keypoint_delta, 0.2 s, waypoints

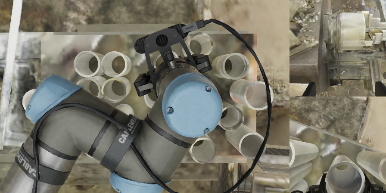R 26 844 3, -7 98 19, 94 0 35, 51. L -1132 567 -336, 0 88 48, 100 0 0, 88. Camera 1008, -2 100 -7, 100 2 0

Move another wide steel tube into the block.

R471477504510500483463500504
